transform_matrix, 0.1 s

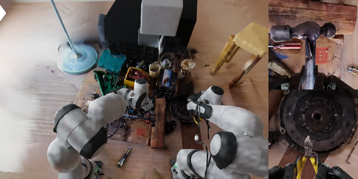R 347 -437 122, 3 3 -100, 41 -91 -1, 37. L 328 -48 116, -27 -4 -96, -95 17 26, 21. Camera -101 10 1187, 54 0 -84, -2 -100 -1
right matrix: 0.911 0.410 0.031 0.347 0.410 -0.912 0.027 -0.437 0.039 -0.012 -0.999 0.122; gripper: 0.037
left matrix: -0.155 -0.951 -0.269 0.328 -0.984 0.172 -0.041 -0.048 0.085 0.259 -0.962 0.116; gripper: 0.021

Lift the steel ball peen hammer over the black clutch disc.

right matrix: 0.938 0.345 0.000 0.362 0.345 -0.938 -0.001 -0.488 -0.001 0.001 -1.000 0.106; gripper: 0.000
left matrix: -0.126 -0.950 -0.286 0.334 -0.987 0.149 -0.058 -0.106 0.097 0.275 -0.956 0.137; gripper: 0.000
